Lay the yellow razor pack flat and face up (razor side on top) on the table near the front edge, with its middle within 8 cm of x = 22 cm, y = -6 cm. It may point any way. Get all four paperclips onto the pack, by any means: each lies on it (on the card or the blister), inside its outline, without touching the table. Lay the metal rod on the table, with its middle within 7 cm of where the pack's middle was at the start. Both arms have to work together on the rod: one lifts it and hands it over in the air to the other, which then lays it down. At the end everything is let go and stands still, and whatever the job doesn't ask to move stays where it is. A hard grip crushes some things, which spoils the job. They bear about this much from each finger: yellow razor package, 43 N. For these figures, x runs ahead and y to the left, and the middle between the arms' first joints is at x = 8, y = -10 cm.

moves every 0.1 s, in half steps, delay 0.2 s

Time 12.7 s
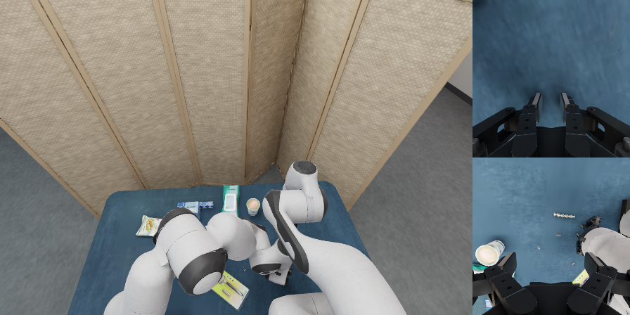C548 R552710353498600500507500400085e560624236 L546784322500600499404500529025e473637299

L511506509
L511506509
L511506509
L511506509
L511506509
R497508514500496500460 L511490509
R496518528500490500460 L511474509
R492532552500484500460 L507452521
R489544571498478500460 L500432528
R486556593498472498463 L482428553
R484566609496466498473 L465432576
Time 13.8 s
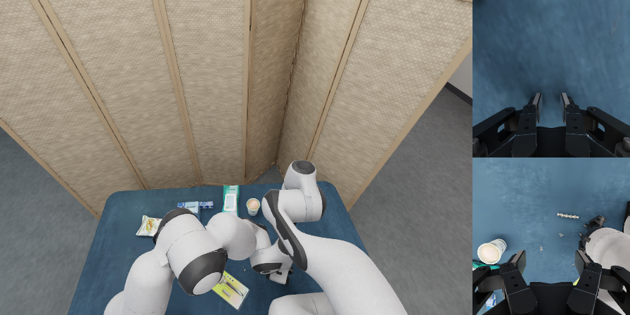C548 R551712357498600502511502401057e560623240 L547783323501600500405501530025e472637299

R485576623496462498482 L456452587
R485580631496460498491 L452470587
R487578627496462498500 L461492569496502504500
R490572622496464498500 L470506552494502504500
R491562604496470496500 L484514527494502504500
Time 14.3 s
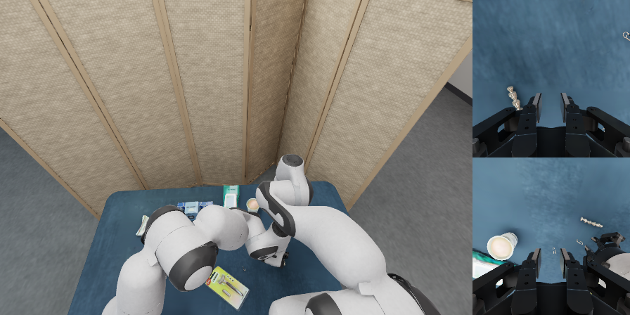C548 R547723374498600502531503405025e559617262 L542775339502600502405501530025e467634300

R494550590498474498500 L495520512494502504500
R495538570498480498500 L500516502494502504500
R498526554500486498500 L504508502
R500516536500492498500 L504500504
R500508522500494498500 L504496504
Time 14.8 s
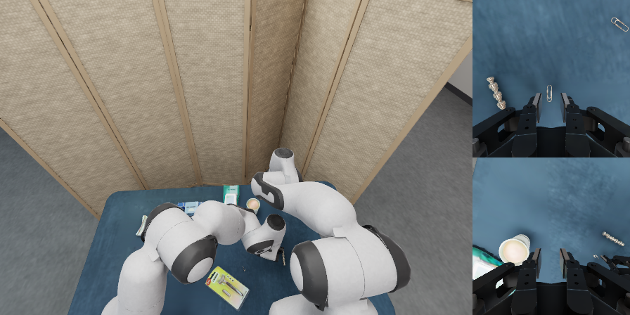C548 R545733390499600500545501411025e557617283 L539778343501600501404501529025e466636303

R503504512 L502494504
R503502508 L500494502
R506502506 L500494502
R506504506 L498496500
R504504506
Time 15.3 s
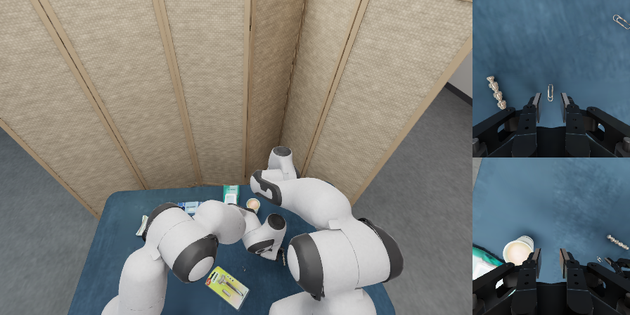C548 R545734393499600500547501412025e556618287 L539779344501600500405501530025e466636304

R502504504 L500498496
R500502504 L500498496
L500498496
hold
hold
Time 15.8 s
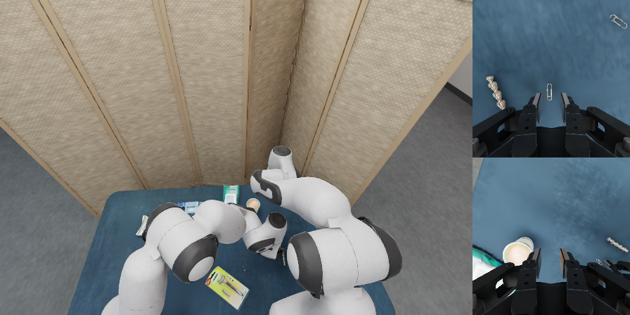C548 R545734393500600500548500412025e556618288 L539778344500600499405500530025e466636304

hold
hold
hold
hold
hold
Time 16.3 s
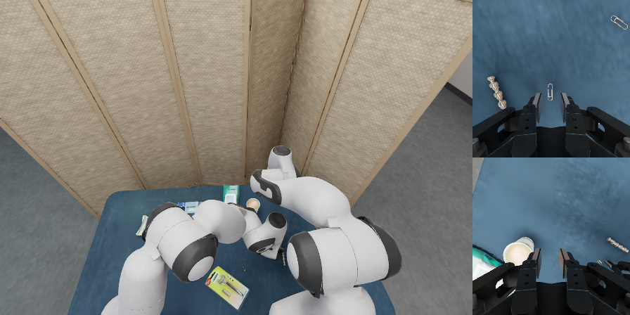C548 R545734394500600500548500412025e556618288 L539778344500600499405500530025e466636304

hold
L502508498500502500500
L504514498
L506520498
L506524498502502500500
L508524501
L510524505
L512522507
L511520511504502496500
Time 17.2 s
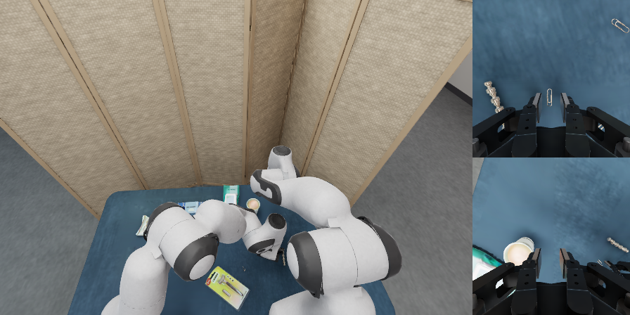C548 R545734394500600500548500412025e556618288 L539780342499600497405500531025e467637305

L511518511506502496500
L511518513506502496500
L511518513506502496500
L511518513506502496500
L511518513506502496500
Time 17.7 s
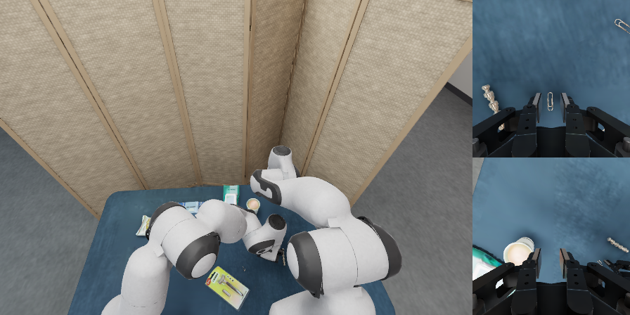C548 R545734394500600500548500412025e556618288 L539782342499600497405500531025e467638306

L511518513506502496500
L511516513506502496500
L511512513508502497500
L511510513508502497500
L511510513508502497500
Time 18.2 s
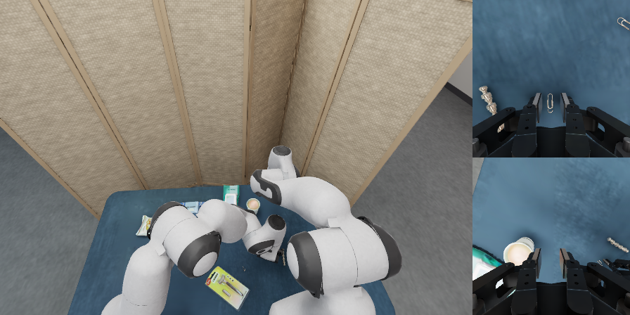C548 R545734394500600500548500412025e556618288 L539784342499600496405500531025e468639307

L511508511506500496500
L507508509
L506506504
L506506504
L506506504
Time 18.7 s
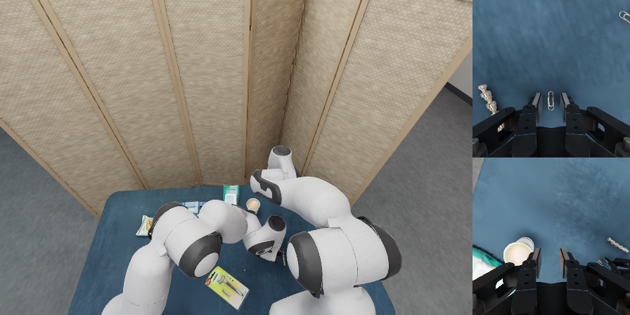C548 R545734394500600500548500412025e556618288 L539784343500600498405500533025e468640307

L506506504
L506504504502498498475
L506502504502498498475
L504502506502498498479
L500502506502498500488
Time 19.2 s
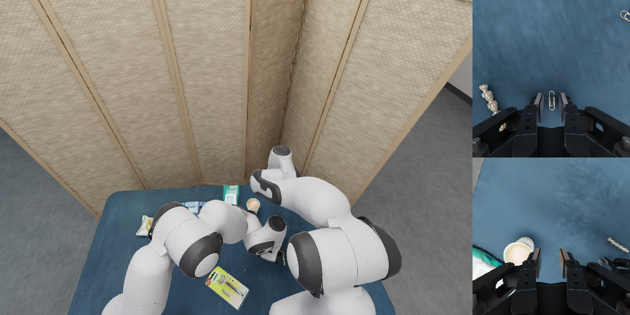C548 R545734394500600500548500412025e556618288 L540784343500600499406500533017e469640307

L500502502500498500493
L500500500500498500493
L500486500500496500493
L500472500
L493452491502486502493
L481430479502476504493
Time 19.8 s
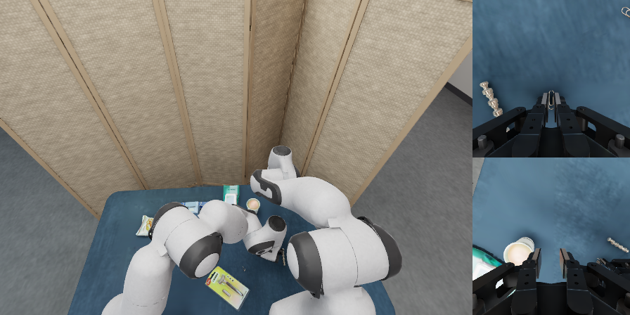C548 R545734394500600500548500412025e556618288 L540784344501600499406501533007e469639306

L457424449501464508493
L431424419501456512493
L402440387501448514493
L381454363501442516493
L364466350499434518493
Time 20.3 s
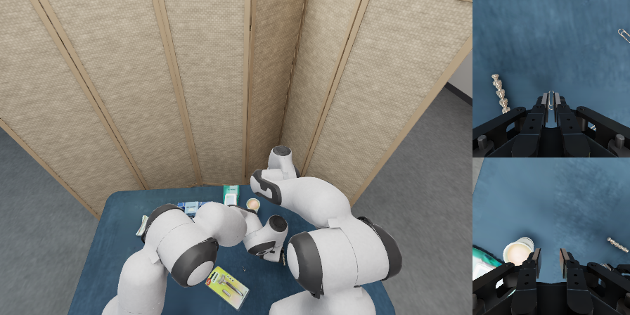C548 R545734393500600500548500412025e556618288 L539777340499600501401499517007e466634300

L356474346501430518493
L358476350501430516493
L362478356501432516493
L375482371501438514493
L386488386501444512493
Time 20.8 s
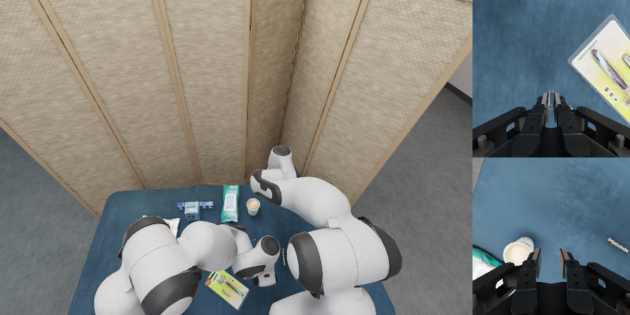C548 R545734393500600500548500412025e556618288 L520774315490599498403489478007e459624285

L404502409501452510493
L419514426501458508493
L443524452502466504493
L462530469502474502493
L477526482500482502493
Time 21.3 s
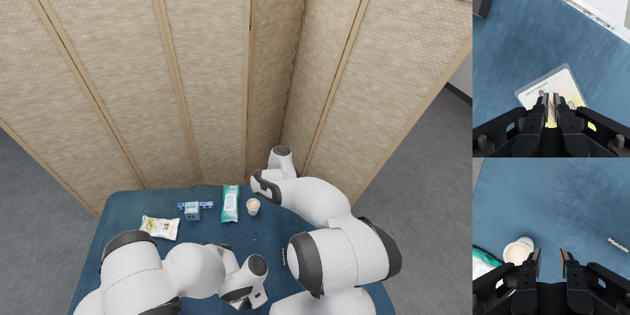C548 R545734393500600500548500412025e556618288 L504775297484598493415483450007e454620274

L485522487500490502493
L487518491500494502493
L486514495
L486510497
L486508497
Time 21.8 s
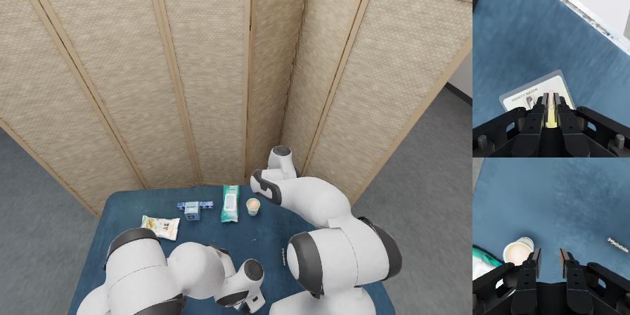C548 R545734393500600500548500412025e556618288 L502779294484598492419482444007e455620276

L488506497
L488504497
L488504499
L488504499
L488502499
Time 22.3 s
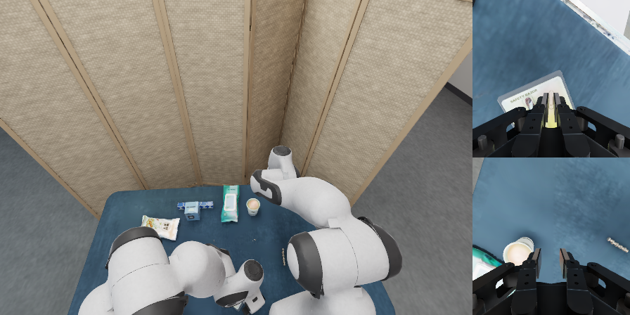C548 R545734393500600500548500412025e556618288 L501780294484598492419482444007e456621277

L490502499
L492500499
L496500502
hold
hold
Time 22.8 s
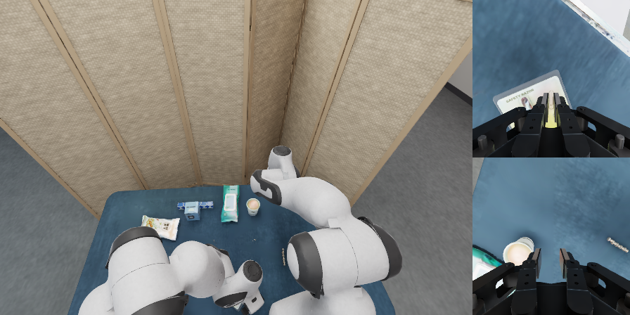C548 R545734393500600500548500412025e556618288 L500780294483598492420482443007e456621277

hold
hold
hold
L500498498500500500514
L500498498500500500508
L500498498500500500507
